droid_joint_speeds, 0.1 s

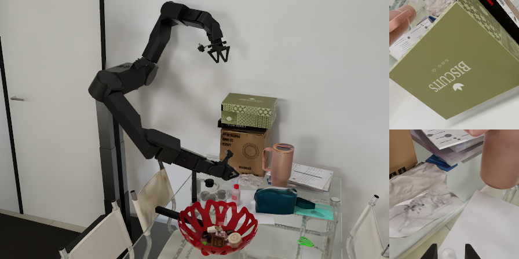R joints -53 18 84 -47 -60 12 -4, 612 -39 117, 63 65 -42, 72 -70 0, 18. L joints -25 -162 34 83 14 -65 36, 456 197 634, 29 -1 -96, -64 74 -20, 99. Camera 975 -1678 961, -31 89 -34, 94 33 0

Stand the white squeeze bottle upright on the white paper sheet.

[0.00, 0.00, 0.00, 0.00, 0.00, 0.00, 0.00, 0.93, 0.00, 0.00, 0.00, 0.00, 0.00, 0.00, 0.00, 0.01]
